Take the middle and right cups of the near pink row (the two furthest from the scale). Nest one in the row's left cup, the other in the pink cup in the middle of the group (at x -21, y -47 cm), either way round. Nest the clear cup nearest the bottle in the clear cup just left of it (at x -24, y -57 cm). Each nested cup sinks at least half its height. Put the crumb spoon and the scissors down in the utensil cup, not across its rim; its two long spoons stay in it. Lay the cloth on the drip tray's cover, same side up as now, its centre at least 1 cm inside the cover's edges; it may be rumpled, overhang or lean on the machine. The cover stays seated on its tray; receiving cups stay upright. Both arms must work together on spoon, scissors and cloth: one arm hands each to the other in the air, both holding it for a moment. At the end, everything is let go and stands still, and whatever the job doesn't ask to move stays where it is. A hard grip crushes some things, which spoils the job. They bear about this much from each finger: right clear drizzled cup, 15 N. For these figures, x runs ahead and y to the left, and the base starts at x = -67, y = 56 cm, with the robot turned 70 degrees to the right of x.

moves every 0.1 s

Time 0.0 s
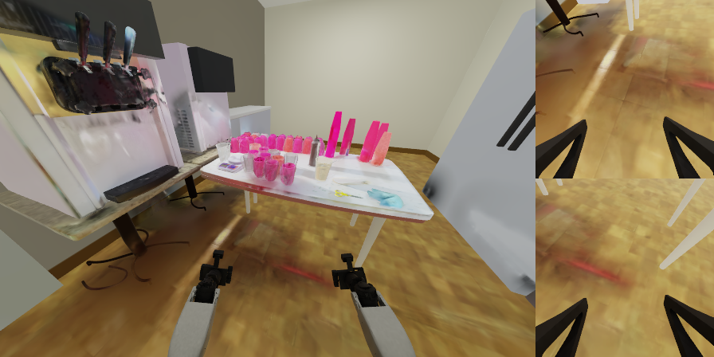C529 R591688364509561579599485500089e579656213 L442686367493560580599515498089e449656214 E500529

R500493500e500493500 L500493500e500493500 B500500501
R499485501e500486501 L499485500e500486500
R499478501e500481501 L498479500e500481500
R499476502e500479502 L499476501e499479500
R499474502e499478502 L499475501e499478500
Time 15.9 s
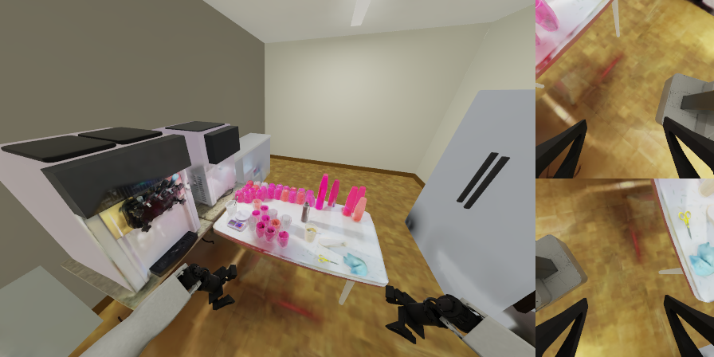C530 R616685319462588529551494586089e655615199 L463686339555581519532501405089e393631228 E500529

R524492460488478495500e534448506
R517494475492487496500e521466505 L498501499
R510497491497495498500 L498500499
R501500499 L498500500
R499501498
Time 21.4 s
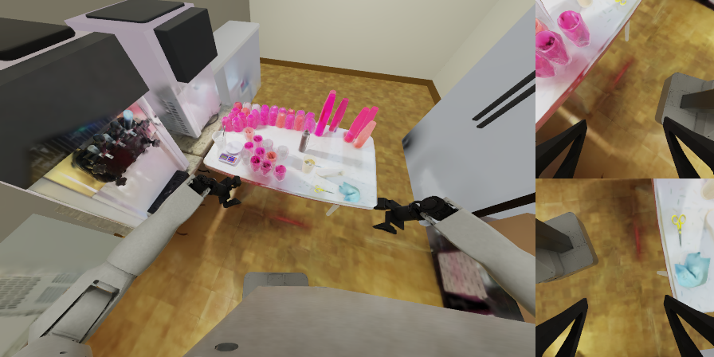C558 R616680306461591515538500593089e657600195 L458684336555582518531500405089e388628226 E500558

B519503496
B520504496
B520504496
B520504496
B520504496
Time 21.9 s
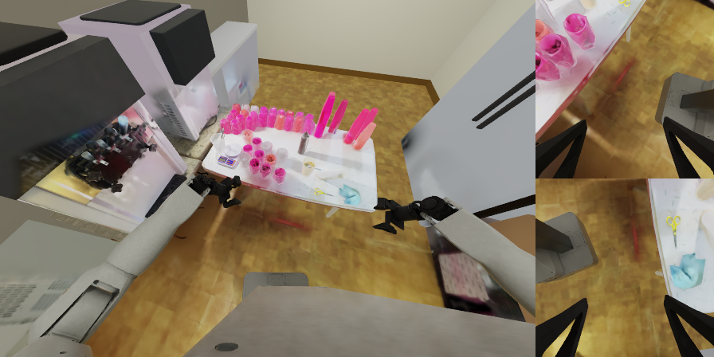C558 R621676306461591515538500593089e661596196 L463679336555582518531500405089e392623226 E500558

B519504497
B519504497
B519504496
B519504496
B520504496
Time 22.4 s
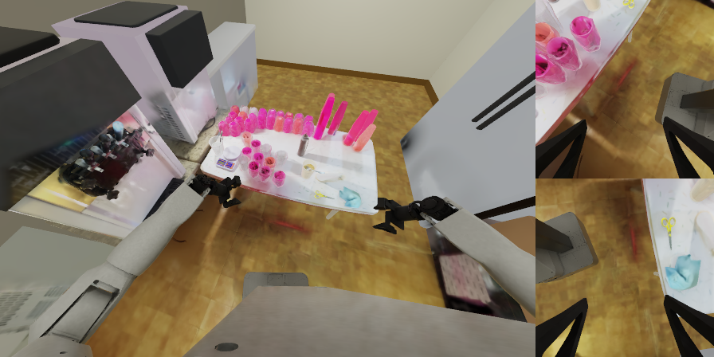C559 R619676307461591515538500593089e660597196 L461680337555582518531500405089e391624227 E500558

B520504496
B520504497
B520504497
B519504497
B519504496
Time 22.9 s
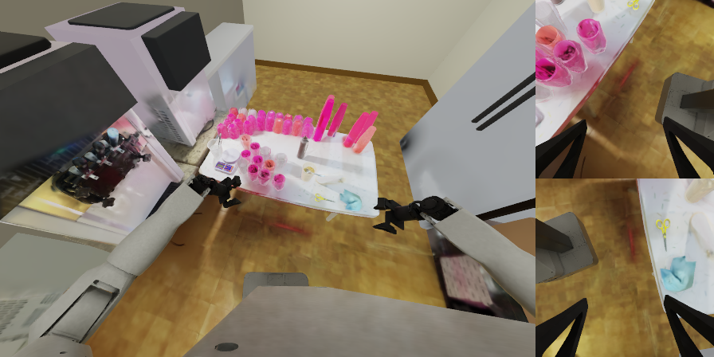C558 R622677307461591515538500593089e663597196 L464681336555582518531500405089e394625226 E500558

B519503496
B520503496
B520503496
B520504496
B520504496
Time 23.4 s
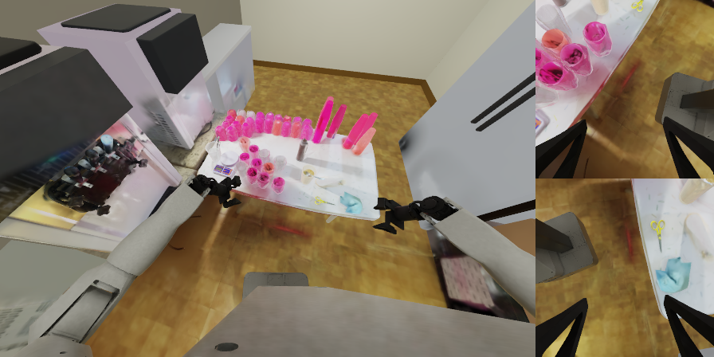C558 R620678309461591516538500592089e660598198 L462681339555582518531500405089e391625229 E500558

B519504496
B519504497
B519504497
B519504497
B520504496
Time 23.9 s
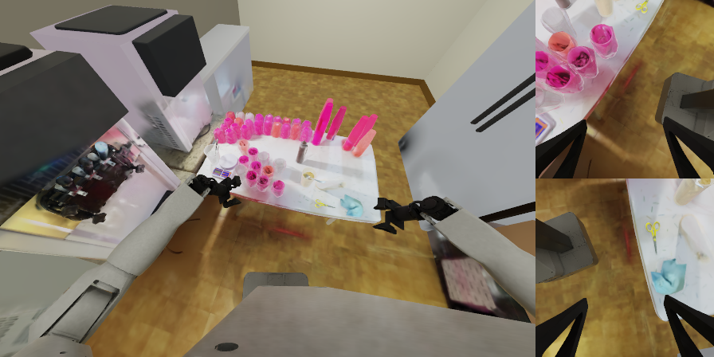C558 R619675308461591516538500592089e660595197 L461679338555582518531500405089e391623228 E500558

B520504496
B520504496
B520504496
B519504496
B519504496
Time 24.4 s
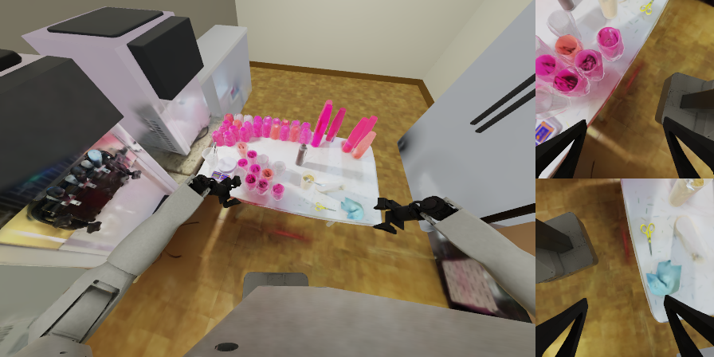C558 R619676309461591515538500593089e660596198 L461680338555582518531500405089e391624228 E500558

B519504496
B519504497
B520504497
B520503497
B520503496
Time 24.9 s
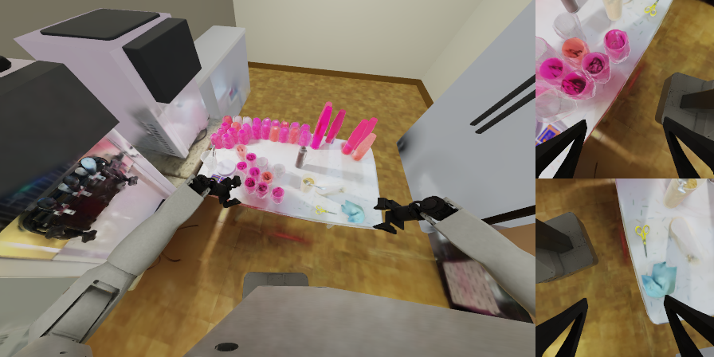C559 R621677304462591516539500592089e660597192 L464681335555582517530500404089e391625226 E500558

B520503496
B519503496
B519504496
B519504496
B519504497
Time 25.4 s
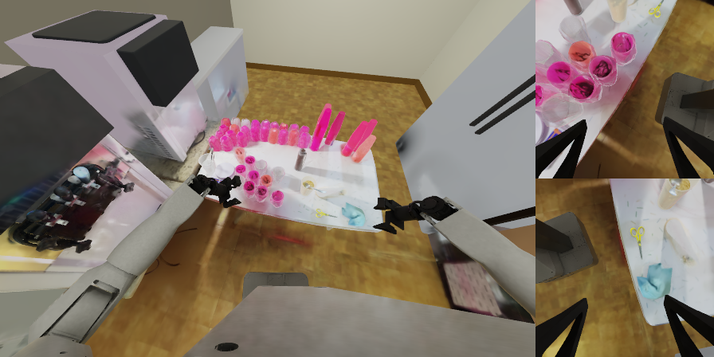C559 R621676306462591516539500592089e660596194 L463679336555582518530500405089e391623227 E500558

B520504497
B520504496
B520503496
B520503496
B519503496
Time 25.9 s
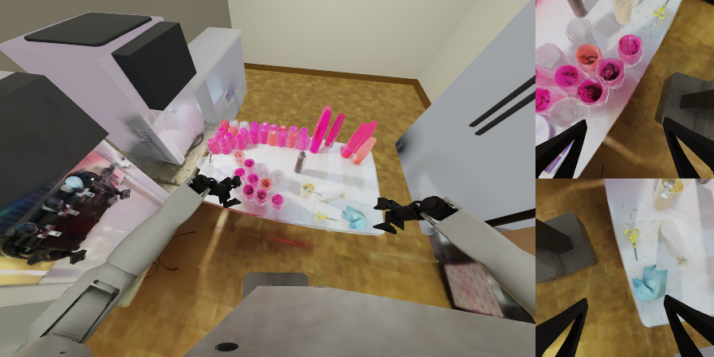C558 R621683306461591515538500593089e662603195 L463686335555582518531500405089e392630225 E500558

B519503496
B519503496
B520503497
B520503497
B520503496
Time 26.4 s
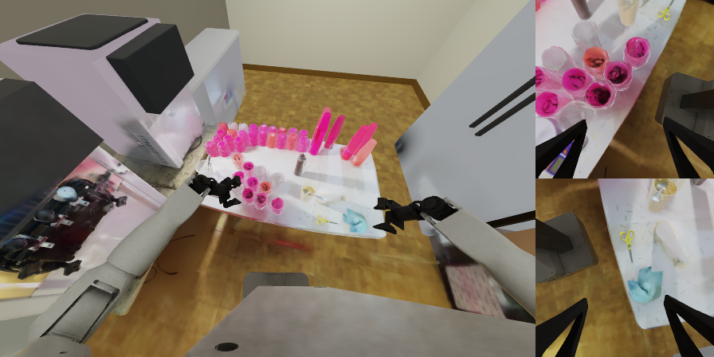C558 R619675308461591516539500592089e660595196 L462679338555582518530500405089e391623229 E500558

B520503496
B520503496
B520503496
B520503496
B519503496
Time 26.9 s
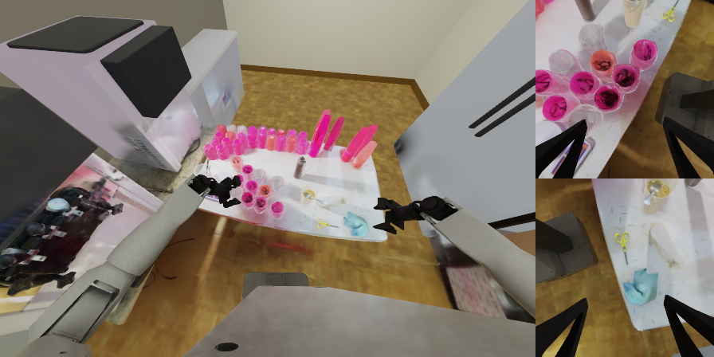C558 R621674312461591515537500593089e664594202 L463678340554582519532500405089e394621229 E500558

B519503497
B519502497
B519502496
B520502496
B520502496
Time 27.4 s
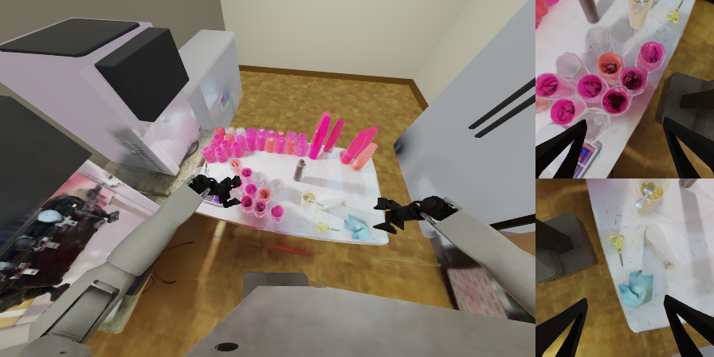C558 R620677309461591516538500592089e661597198 L462681338555582518531500405089e391625228 E500558

B520502496
B520502497
B520502497
B520502496
B520502496
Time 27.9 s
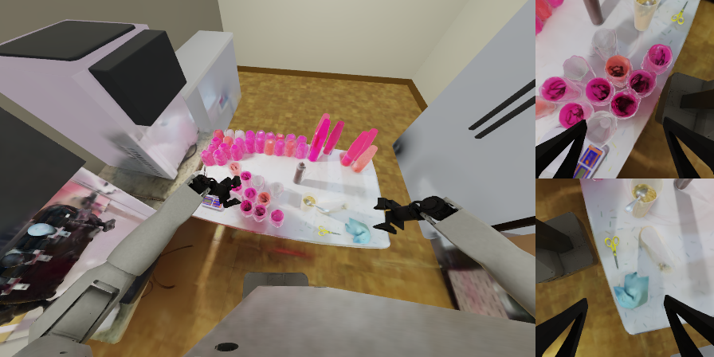C559 R620678307461591515538500593089e661598196 L462682336555582518531500405089e392626226 E500558

B520502496
B520502496
B520502496
B520502497
B520502497
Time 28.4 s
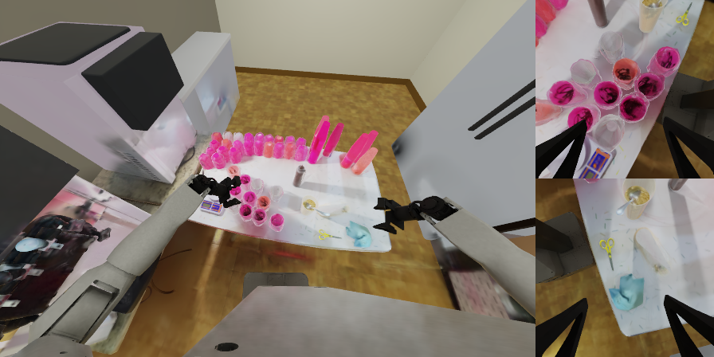C559 R620676306462591516539500592089e660596194 L463680337555582518530500405089e391624228 E500558

B519502496
B519502496
B514501497
B510501499
B506500500
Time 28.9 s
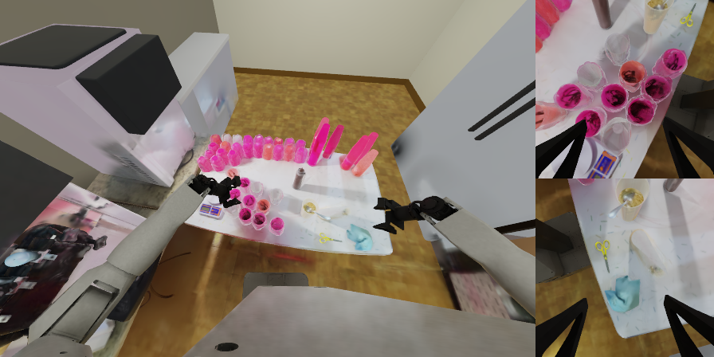C559 R626678302462591516539500592089e665598191 L468682333555582518530500405089e397626224 E500558

hold
hold
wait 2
L507501496500502500500
L514504493500503501500
L532510484499505503500
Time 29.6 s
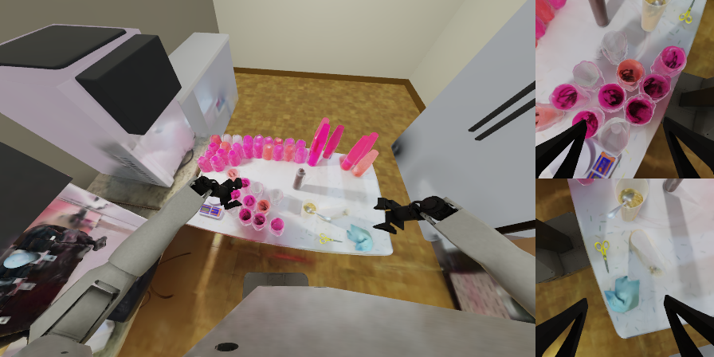C559 R626678302462591516539500592089e665598191 L470685331553583515528500404089e398626224 E500558

L546513479499506503500
L560514475500508502500
L562514475500509502500
L560515476500508503500
L560513478500508503500
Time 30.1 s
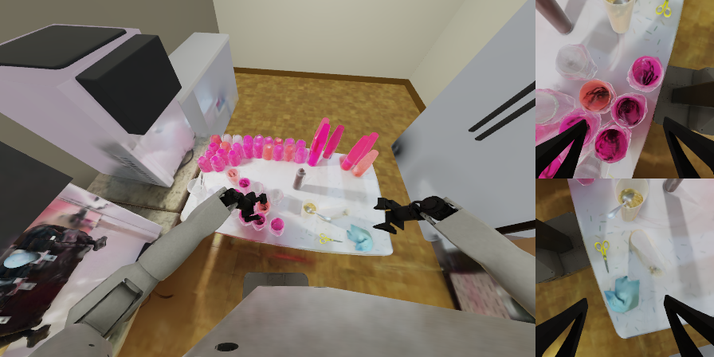C559 R626678302462591516539500592089e665598191 L496695316549587506514499401089e407633226 E500558

L560513478500508503500
L560514477500508503500
L546519484500506502500
L532526490500504501500
L515531497
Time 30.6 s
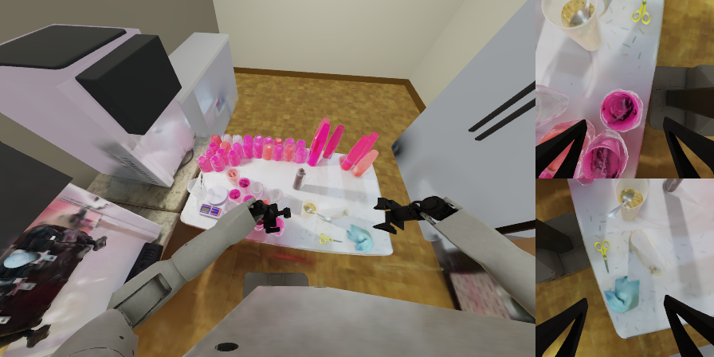C559 R626678302462591516539500592089e665598191 L519707306546589500503499400089e419640229 E500558

L504533501
L500524502
L500516500
L502506500
L504500500
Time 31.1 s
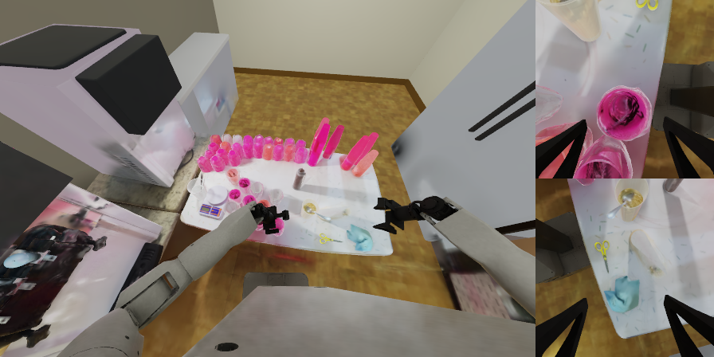C559 R626678302462591516539500592089e665598191 L518716307545589501503499400089e423642228 E500558

L502498501
L501498501
L501498501
L501498501
L501498500
L501498500
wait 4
L501507502
L502515503
L501521504500499501500
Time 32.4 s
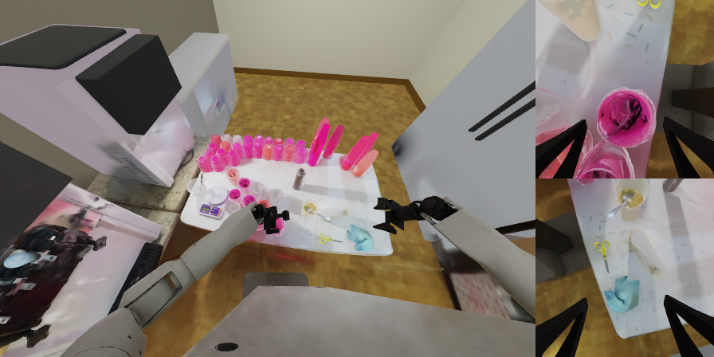C559 R626678302462591516539500592089e665598191 L519720308545589502504500400089e425642228 E500558

L502523502
L502518501
L501512500
L500504500
hold
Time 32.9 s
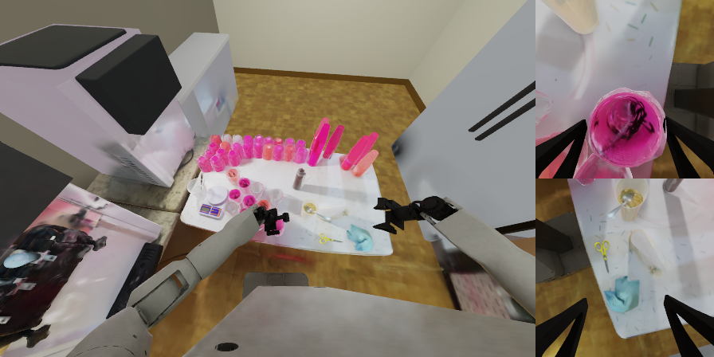C559 R626678302462591516539500592089e665598191 L519727308545589501504500400089e428644228 E500558

L499499500500500500495
L499499501500500500495
L499499501500500500495
L499499501500500500495
L500499500500500500495
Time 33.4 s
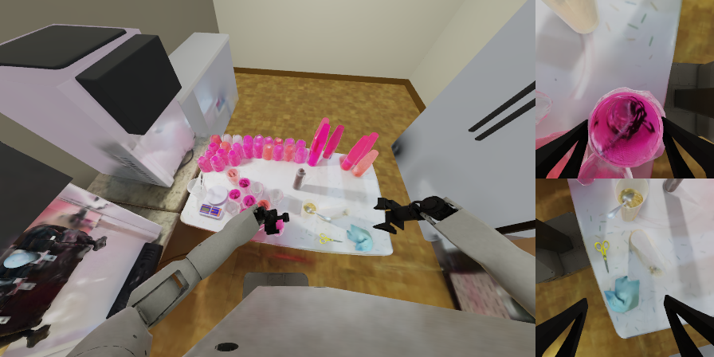C559 R626678302462591516539500592089e665598191 L519727308545589501504500400080e428644228 E500558

L500498500500500500495
L500498500500500500495
L500498500500500500495
L500498500500500500495
L500498500500500500495
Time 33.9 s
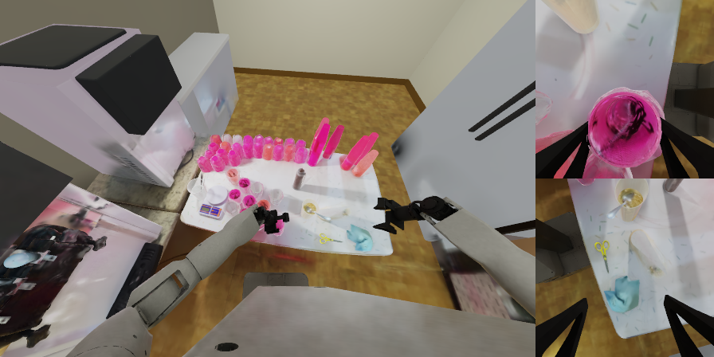C559 R626678302462591516539500592089e665598191 L519727308545589501504500400072e428644228 E500558

L500498500500500500495
L500499500500500500495
L500499500500500500507
hold
hold
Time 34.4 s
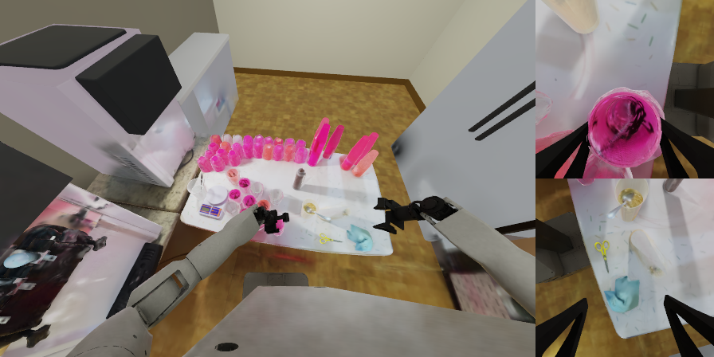C559 R626678302462591516539500592089e665598191 L519727308545589501504500400072e428644228 E500558

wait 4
L500490500
L500481500
L501460500
L498445500
L496436502
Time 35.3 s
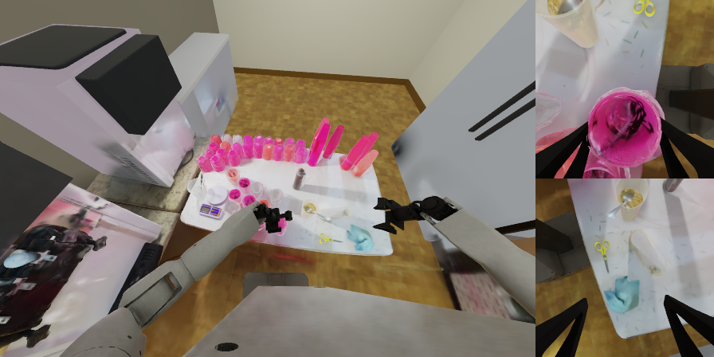C559 R626678302462591516539500592089e665598191 L521712306545589500502499400072e423642229 E500558

L494433507
L484445515
L476457521
L460477532
L451489539
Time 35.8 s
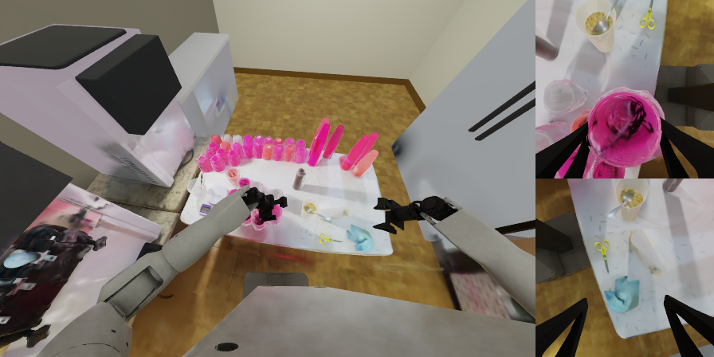C559 R626678302462591516539500592089e665598191 L511691316546589501503500400072e414635235 E500558

L445496544
L443499544
L448499541
L452500539
L460501533
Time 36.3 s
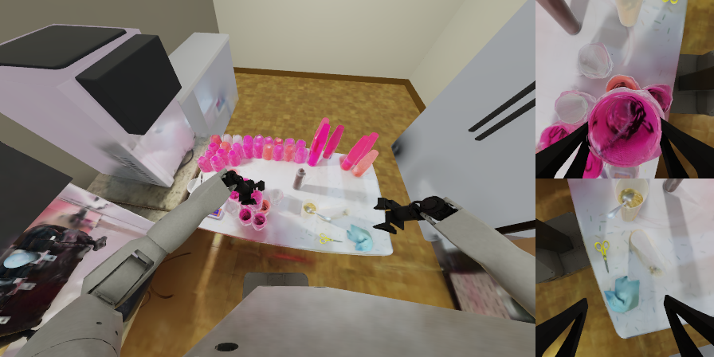C559 R626678302462591516539500592089e665598191 L488692336545589501503500400072e408629242 E500558

L466502529
L477501519
L484500512
L493498505
L497498501
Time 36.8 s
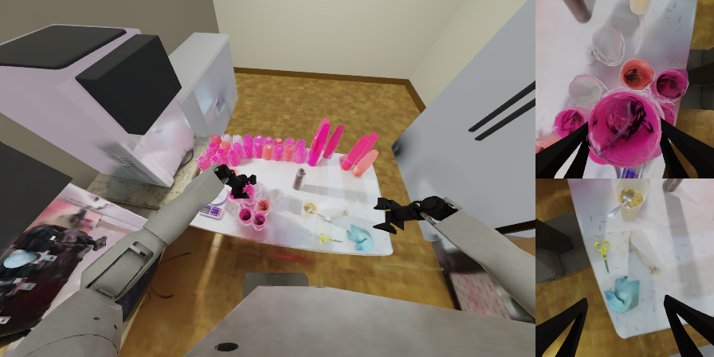C559 R626678302462591516539500592089e665598191 L479693343545589502503500400072e408627246 E500558

L499498500
L499497500
L499498501
L499498500
L499498500
hold
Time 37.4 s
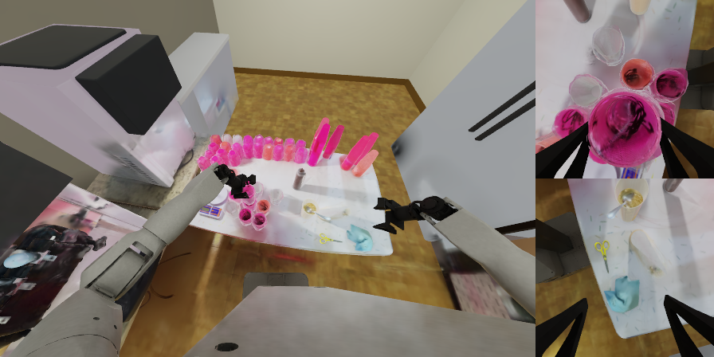C559 R626678302462591516539500592089e665598191 L479693343545589501503500400072e408627246 E500558

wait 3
L500505500
L500511500
L501526499
L502537499
L504540498
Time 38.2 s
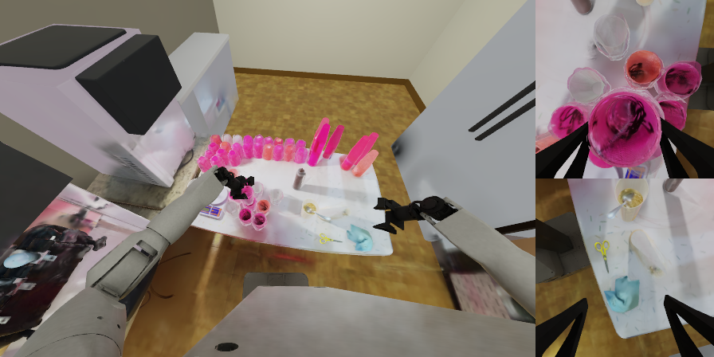C559 R626678302462591516539500592089e665598191 L477702345545589503504501400072e410628246 E500558

L505540495
L504533497
L503527499
L503518499
L504512499
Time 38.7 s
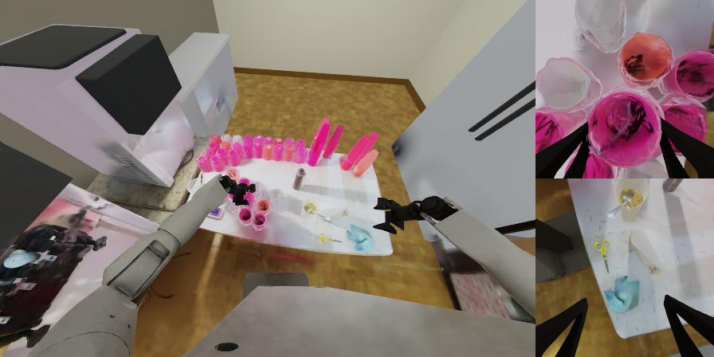C559 R626678302462591516539500592089e665598191 L477716343545589502504500400072e416632246 E500558

L503505500
L503502500
L503500500500500501519
L502500500500500501519
L503500500500501501513
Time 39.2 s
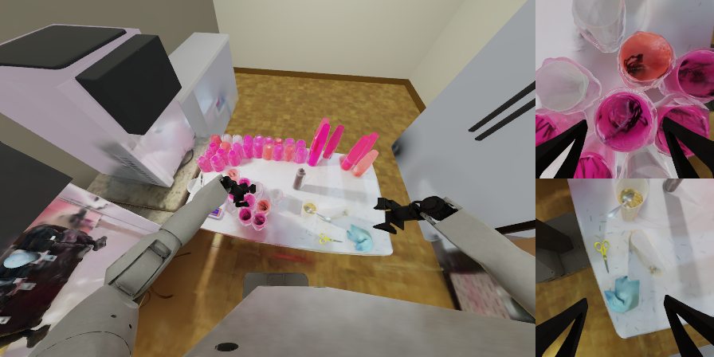C559 R626678302462591516539500592089e665598191 L477717343545589501504500400089e416632246 E500558

L502499500
hold
hold
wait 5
L500485500
L500472500
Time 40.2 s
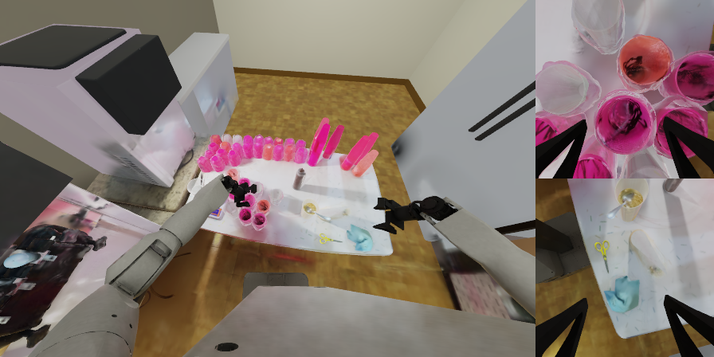C559 R626678302462591516539500592089e665598191 L479715343545589501503499400089e417632247 E500558

L513460504501499499500
L521459507501497499500
L545472514500495499500
L564486519500494499500
L578493522501494498500
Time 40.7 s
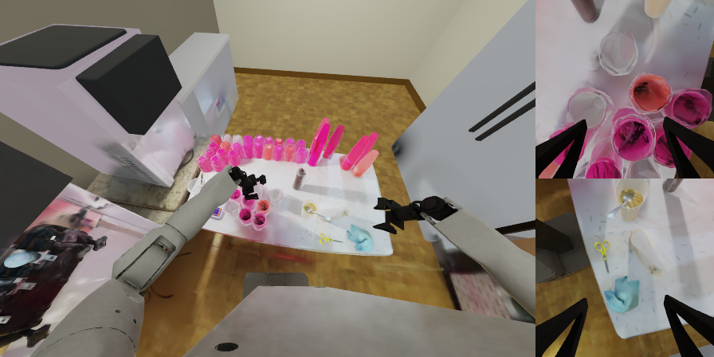C559 R626678302462591516539500592089e665598191 L494702349544590505511501401089e422633251 E500558

L583496519500495497500
L566504516500495498500
L550513514500496499500
L528525507
L509535503
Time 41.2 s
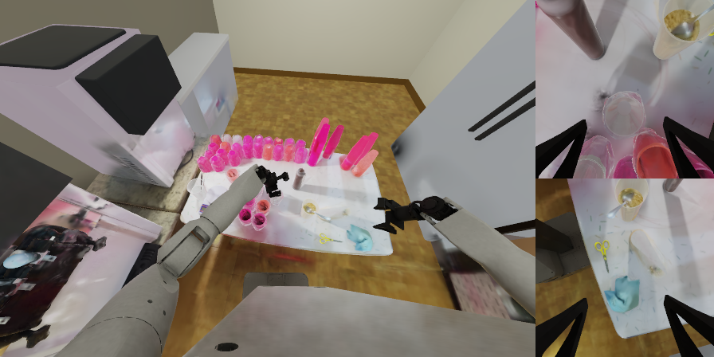C559 R626678302462591516539500592089e665598191 L521708355546589508517500401089e443637258 E500558

L499530500
L498522498
L502508499
L502502500
L503499499
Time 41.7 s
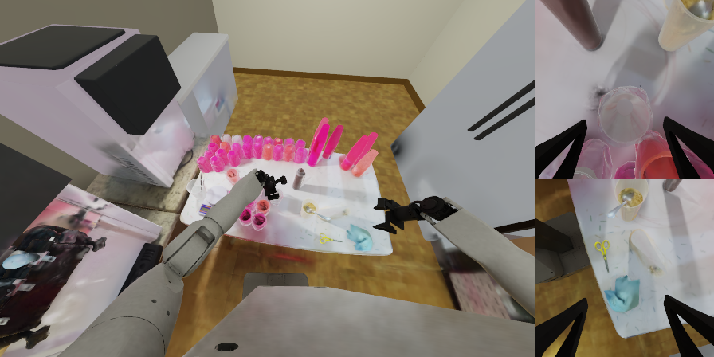C559 R626678302462591516539500592089e665598191 L519717355545589508518500402089e446638258 E500558

L502498499
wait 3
L501498500
hold
L501507500
L501515500
L501522499
L501524498
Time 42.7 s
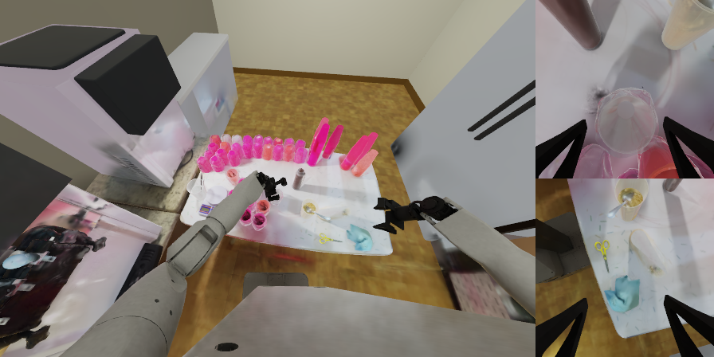C559 R626678302462591516539500592089e665598191 L519722355545589509518500402089e449638259 E500558

L500519498
L500513498
L500504500
hold
L500499501500499501495
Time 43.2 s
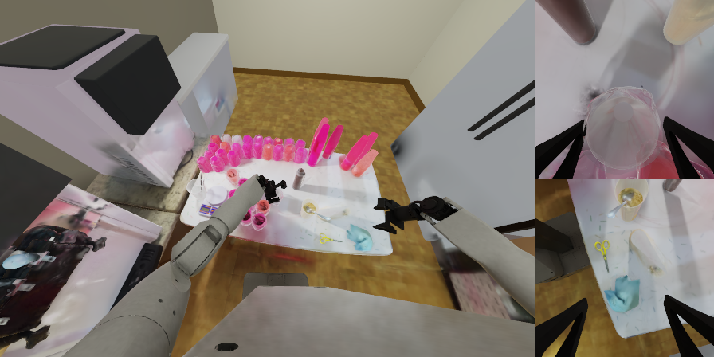C559 R626678302462591516539500592089e665598191 L519727354545589508518500402089e451638259 E500558

L499499501500499501495
L500499500500500500495
L500499500499500500495
L500499500499500500495
L500499500500500500495
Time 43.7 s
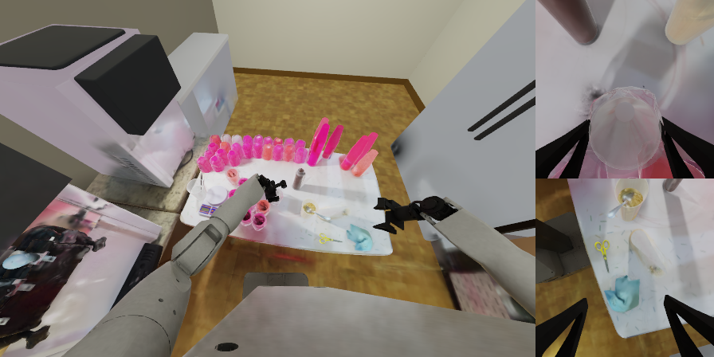C559 R626678302462591516539500592089e665598191 L519727355545589508518500402079e452638259 E500558

L500499499500500500495
L500499499500500500495
L500499500500500500495
hold
hold
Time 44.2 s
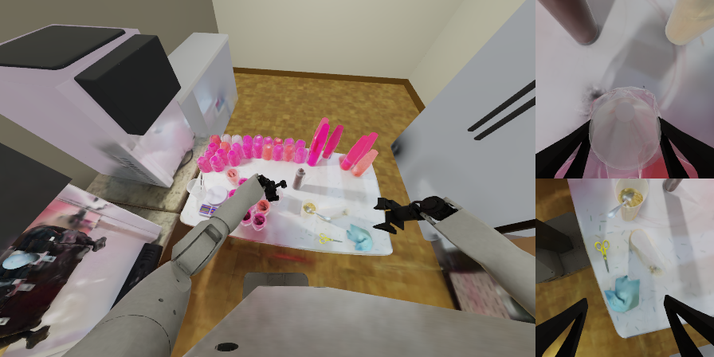C559 R626678302462591516539500592089e665598191 L519727355545589508518500402072e451638259 E500558

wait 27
L500491500
L500483500
L499463500
L496449501
L493439502
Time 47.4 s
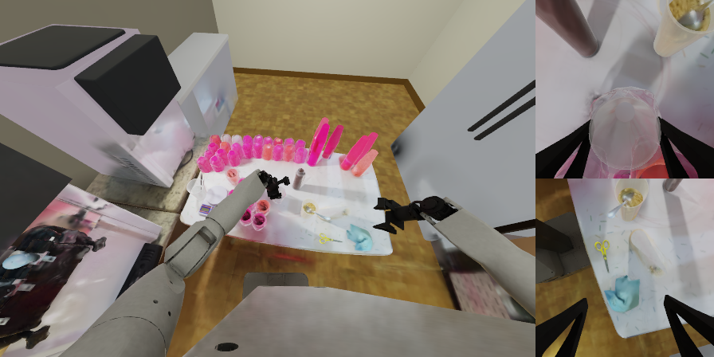C559 R626678302462591516539500592089e665598191 L522713353545589507517499401072e446638258 E500558

L493436503
L489439506
L484444509
L467461515
L454475519
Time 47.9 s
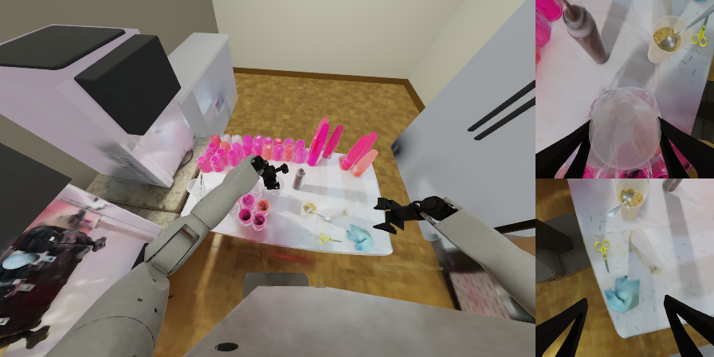C559 R626678302462591516539500592089e665598191 L516689356546589507516500401072e434633260 E500558

L443491522
L439500523
L447510520
L456516516
L471514510
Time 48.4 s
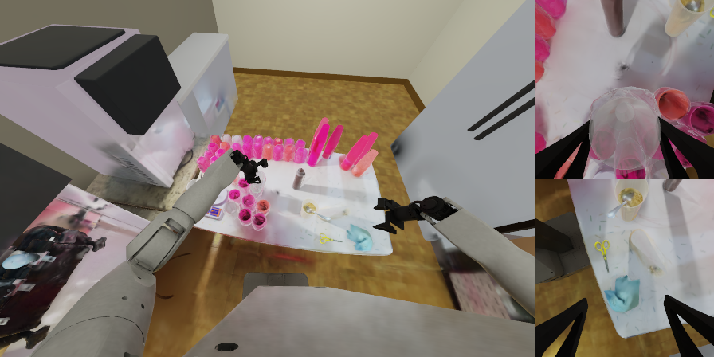C559 R626678302462591516539500592089e665598191 L491693366544589508518500402072e426629262 E500558

L483510506
L493502504
L497498503
L499497502
L500497501
L500497501
L499497501
L499498501
L499498501
L499498501
L499498501
L500498501
hold
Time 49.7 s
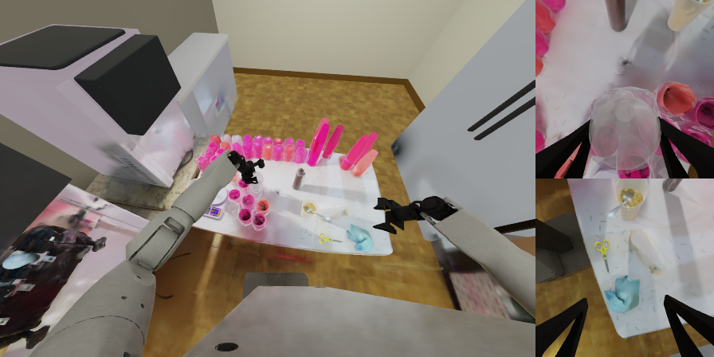C559 R626678302462591516539500592089e665598191 L489694367544589508518500402072e426629262 E500558

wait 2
L500505500
L500511500
L502525499
L505535497
L505538497
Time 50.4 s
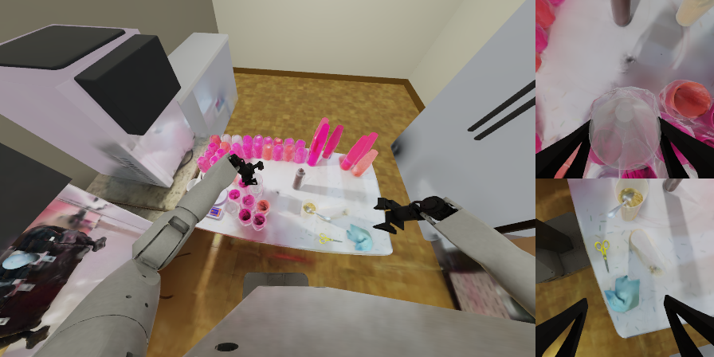C559 R626678302462591516539500592089e665598191 L488703369545589510519501402072e430630263 E500558

L505537496
L504532496
L503527497
L503517498
L503511498
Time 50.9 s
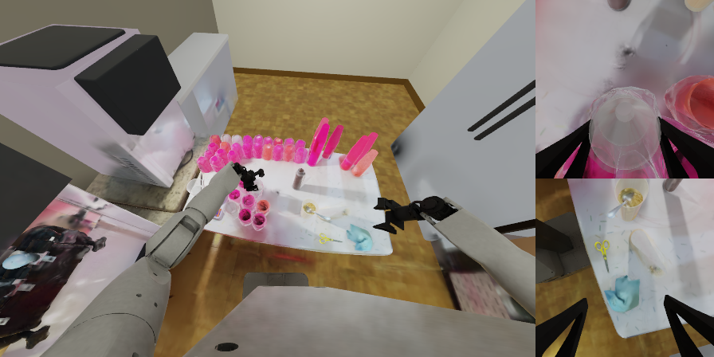C559 R626678302462591516539500592089e665598191 L488717367545589508519500402072e436632264 E500558

L502503499
L502500500
L502500499499501501519
L501500499499501501519
L502499499500501501512
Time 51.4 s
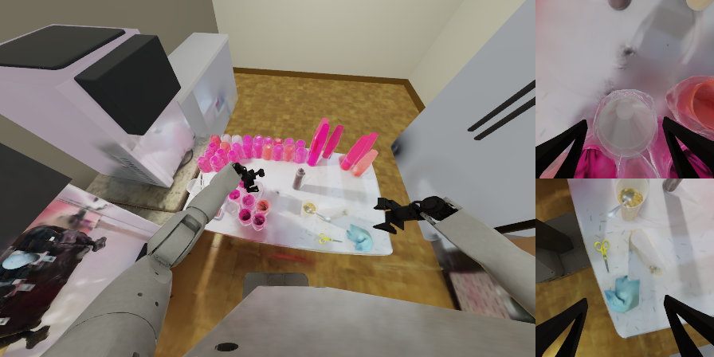C559 R626678302462591516539500592089e665598191 L488718368545589508519500402089e437631265 E500558

L502499498
L501500498
hold
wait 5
L500487500
L500475500
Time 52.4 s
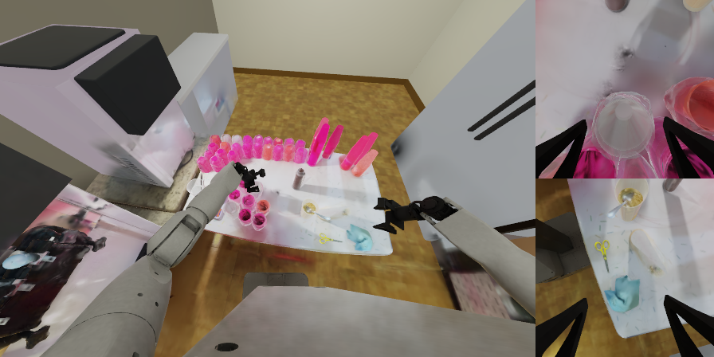C559 R626678302462591516539500592089e665598191 L490715367545589507517500401089e436631264 E500558

L501459494
L497453487500498500500
L496467469500495500500
L496489469500496500500
L499503455499496500500
